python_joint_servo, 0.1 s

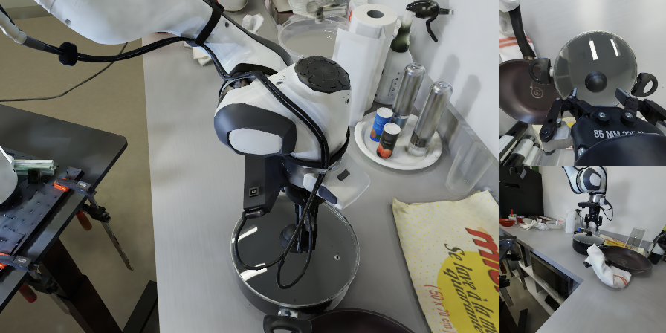R joints 1 37 7 -96 -7 134 -6, 682 79 170, 1 0 -100, -30 95 0, 88. Camera 730 -351 813, -22 63 -75, 95 32 0
arm.servo_j([0.013, 0.651, 0.114, -1.669, -0.116, 2.343, -0.110])
arm.gripper.move(0.088)

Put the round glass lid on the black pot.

arm.servo_j([0.002, 0.500, 0.131, -1.681, -0.088, 2.189, -0.127])
